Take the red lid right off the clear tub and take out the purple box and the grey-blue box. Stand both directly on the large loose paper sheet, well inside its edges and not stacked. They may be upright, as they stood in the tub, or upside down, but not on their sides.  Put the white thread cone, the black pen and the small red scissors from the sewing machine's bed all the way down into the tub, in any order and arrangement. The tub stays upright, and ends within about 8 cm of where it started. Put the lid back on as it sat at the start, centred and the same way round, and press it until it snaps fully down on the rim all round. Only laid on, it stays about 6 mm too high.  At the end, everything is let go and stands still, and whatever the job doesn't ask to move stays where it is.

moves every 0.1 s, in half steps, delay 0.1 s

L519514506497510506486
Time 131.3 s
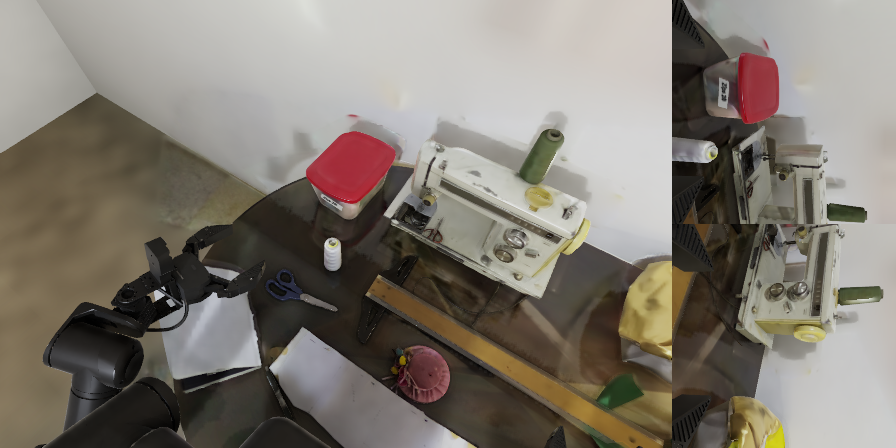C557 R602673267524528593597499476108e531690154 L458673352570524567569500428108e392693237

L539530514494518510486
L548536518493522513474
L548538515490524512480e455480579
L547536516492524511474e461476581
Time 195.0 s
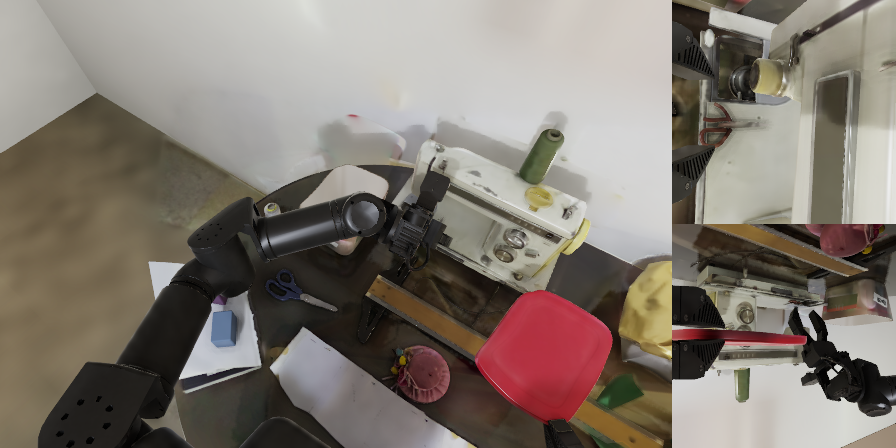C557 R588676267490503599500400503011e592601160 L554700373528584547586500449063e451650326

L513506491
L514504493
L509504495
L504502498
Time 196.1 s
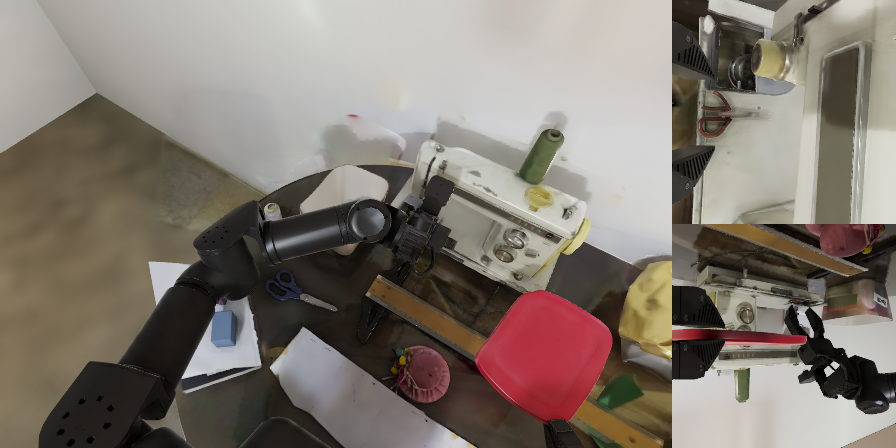C557 R588676267490503599500400503011e592601160 L557702372528584547586500449063e453651325

L507502510
L507502510502502499500
L505502511
L505502509
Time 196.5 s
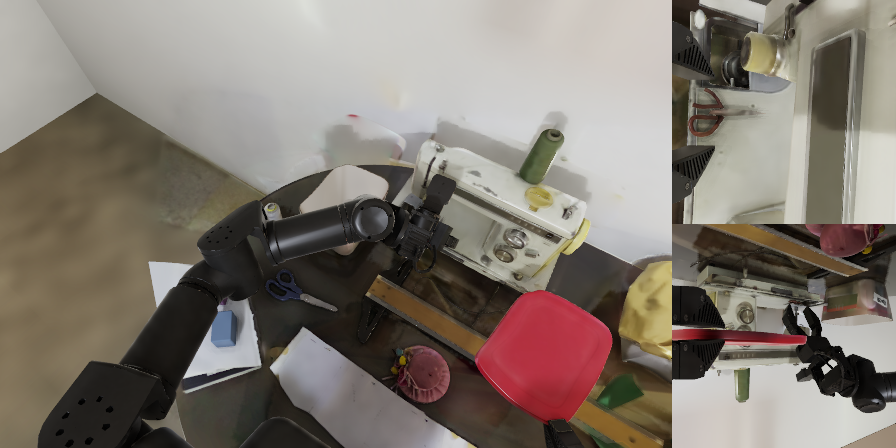C557 R588676267490503599500400503011e592601160 L558703374529583547586499448063e455650325

L507502510
L507502510
L507502510
L507502510
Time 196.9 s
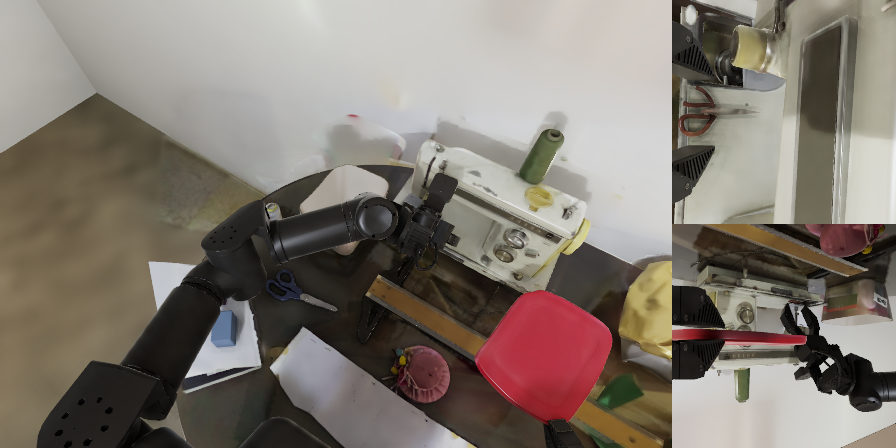C557 R588676267490503599500400503011e592601160 L560703376529583547586499448063e457650324

L506502508501502502500
L501506506
L499508503
L498508501
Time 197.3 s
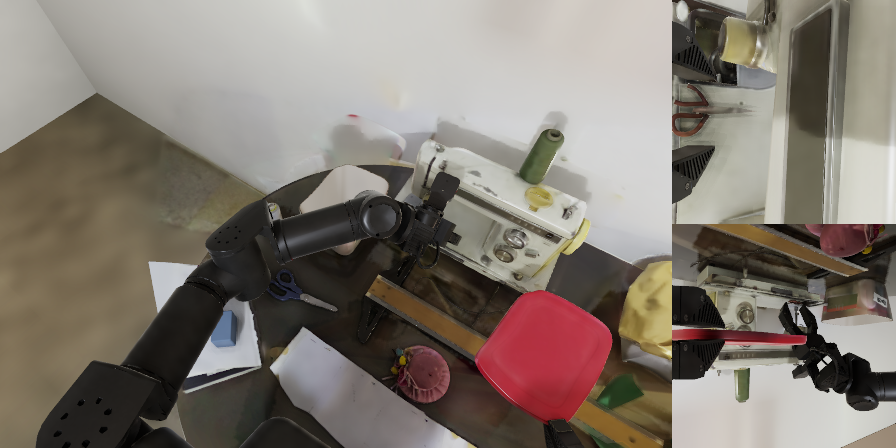C557 R588676267490503599500400503011e592601160 L561704377529583547585500448063e459649324

L500510500
L500510500
L499510498
L500510500
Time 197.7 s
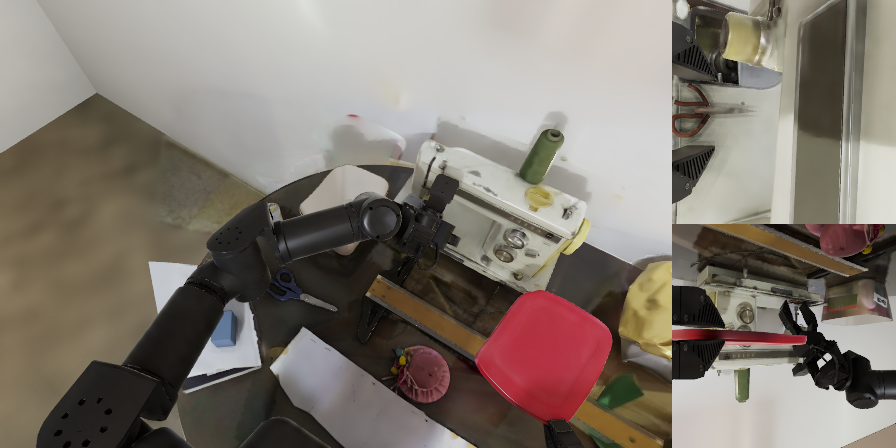C557 R588676267490503599500400503011e592601160 L561706377529583548585500448063e459649324

L500500500
L500500500
hold
hold
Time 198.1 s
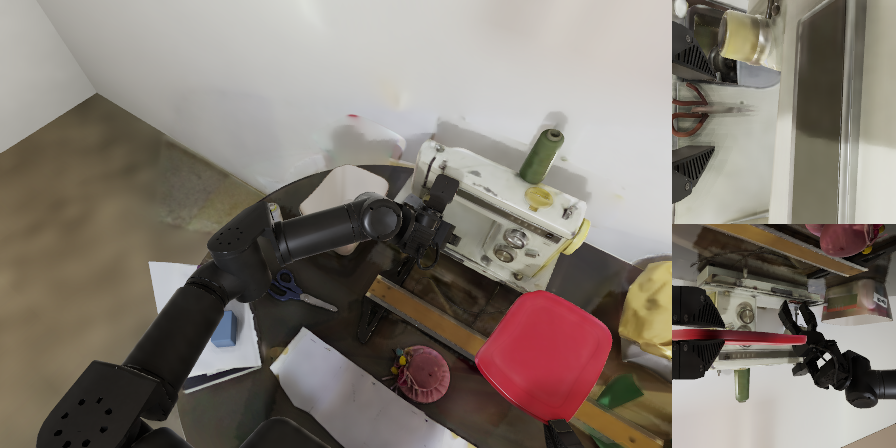C557 R588676267490503599500400503011e592601160 L561706377529583548585500448064e459649324

L499498498500500500495
L499496498500500500495
L500498500500500500471
L498498501500500500474
